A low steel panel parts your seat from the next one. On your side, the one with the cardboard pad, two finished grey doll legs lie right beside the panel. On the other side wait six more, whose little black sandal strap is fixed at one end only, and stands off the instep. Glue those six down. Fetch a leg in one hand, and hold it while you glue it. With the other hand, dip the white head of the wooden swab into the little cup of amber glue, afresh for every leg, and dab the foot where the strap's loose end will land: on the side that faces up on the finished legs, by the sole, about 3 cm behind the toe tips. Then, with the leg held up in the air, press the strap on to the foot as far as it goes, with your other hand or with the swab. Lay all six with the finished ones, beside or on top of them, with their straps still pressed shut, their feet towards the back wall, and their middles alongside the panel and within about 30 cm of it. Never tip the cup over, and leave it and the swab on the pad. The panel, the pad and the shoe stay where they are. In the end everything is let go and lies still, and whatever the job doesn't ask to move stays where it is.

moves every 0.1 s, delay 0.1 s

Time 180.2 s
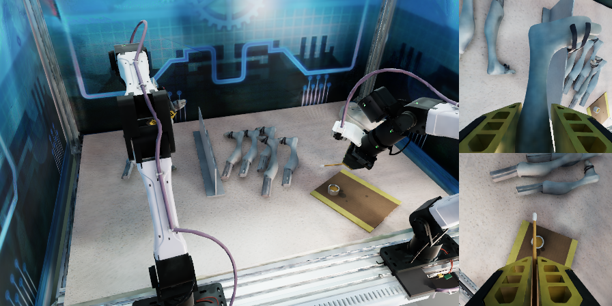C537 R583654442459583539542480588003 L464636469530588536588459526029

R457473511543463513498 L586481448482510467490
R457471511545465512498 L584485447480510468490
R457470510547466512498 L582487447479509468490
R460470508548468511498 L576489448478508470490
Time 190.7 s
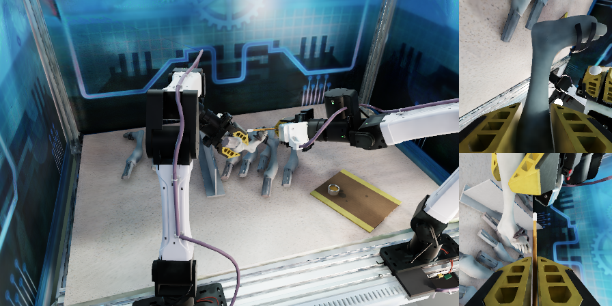C537 R537633453418530549489408538003 L517641440575565489564430532028

R501504499
hold
hold
hold
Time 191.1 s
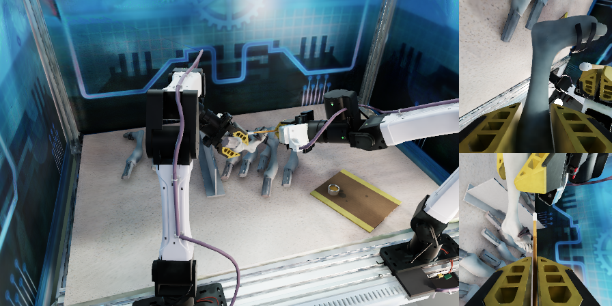C537 R537635453419532549488409539003 L517641440575565489564430532028

hold
R502503504
R505506508
R507509508
R505506504
R502503501502497503498
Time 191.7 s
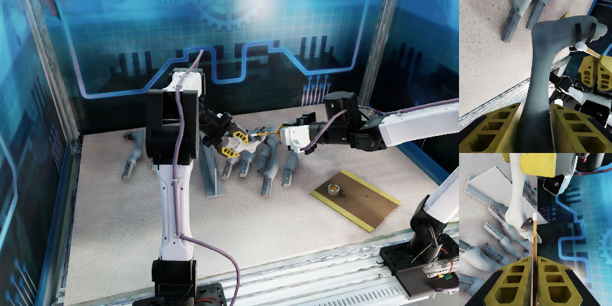C537 R540638456421534551487410541003 L516641440575565489565431532028

R502503500502497503498
R503503501502497503498
R505506501501497502498
R507508501
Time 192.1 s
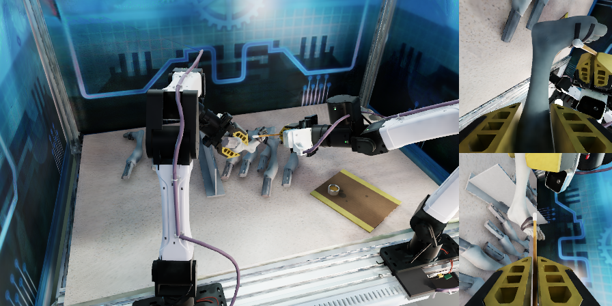C537 R541640456419532550488409539003 L516641440575565489565431532028

R508510501
R511512499
R514514497
R518516495498500497498
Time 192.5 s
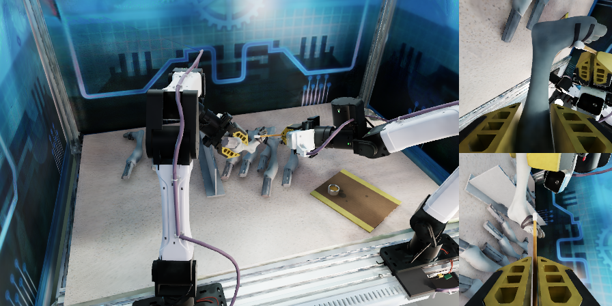C537 R542640456417528548490408538003 L516641440575566489565431532028

R521516494498501497498
R524516492498502496498
R526516490498502496498
R520512493498502496498
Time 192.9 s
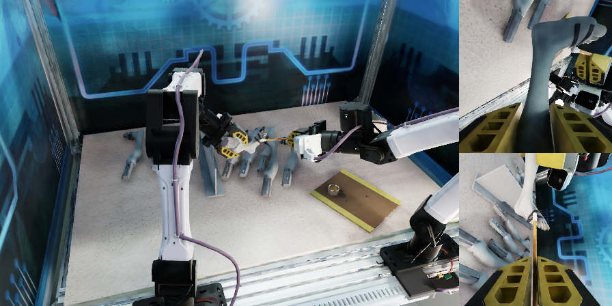C537 R547644454417529548490408538003 L516641440575566489565431532028

R509497496
R502487499
R501487500502500502498
R501487500502500502498
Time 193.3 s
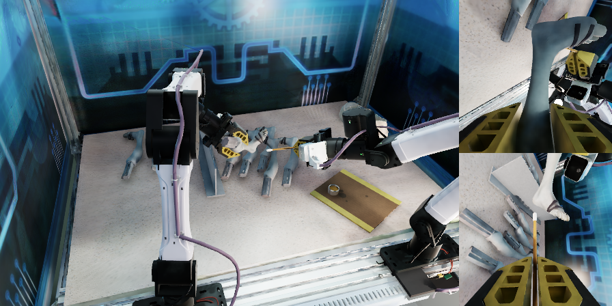C537 R551649453420535548486410541003 L517641440575565489564431532028

R500486500503500503498
R500486501503500503498
R499490501502500502498
R499493501
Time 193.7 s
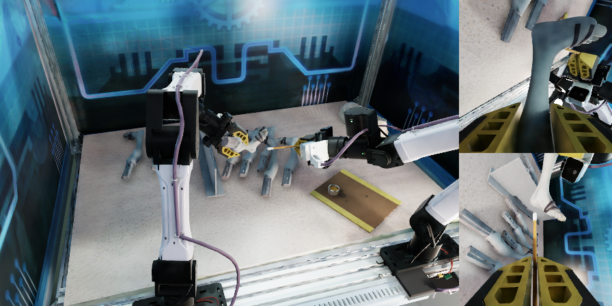C537 R551647452419533549487409540003 L517641440575565489564430532028

R499495501
R499495501
R499496501
R499496501
R499496501
R499496501
R499497501
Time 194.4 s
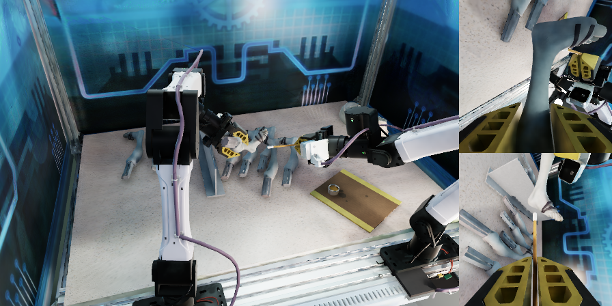C537 R551646453419532549488409540003 L517641440575565489564430532028

hold
hold
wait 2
R510504495 L492505508500501503490
R521507490499499499498 L485508516500501506490
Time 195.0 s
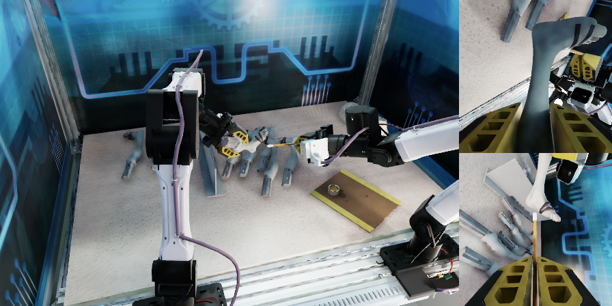C537 R551645453419532549488409539003 L517640440575565490564430532028

R530514486491503499498 L486516532504500515490
R533527481480505497498 L490526542507498525490
R529529483469510497498 L495529552512494533490
R527527488462516498498 L498528564517490538490
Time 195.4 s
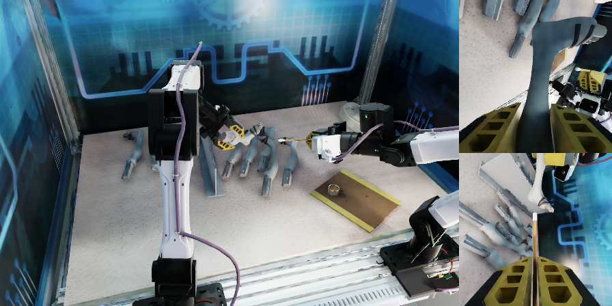C537 R560642452422532554493410542003 L513641450568573494572436527028

R527523488457521498498 L502531573522486540490
R529516489457525499498 L502533581525481540490
R534518487457529499498 L502538583527477540490
R538523485456531498498 L503537584531475539490
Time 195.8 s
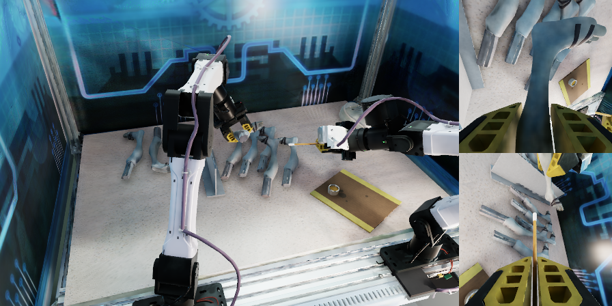C537 R567643450431549552502429570003 L518649465539592511588460523028

R540526483456533496498 L502540577532473538490
R541525483457535495498 L501539571533472537490
R539524482460536495498 L501540559531473532490
R538526481461537494498 L500542547528474529490
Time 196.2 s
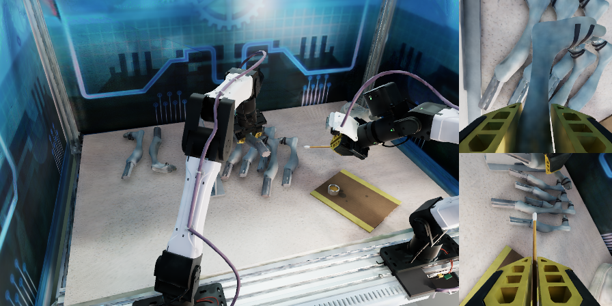C537 R576644448446568549526458587003 L523662481503594533594486531028

R536528481462539494498 L495543534520480522490
R534526482464540495498 L492542525514484517490
R529526484468540495498 L490529519511489511490
R525526485471538494498 L493518516509491507490
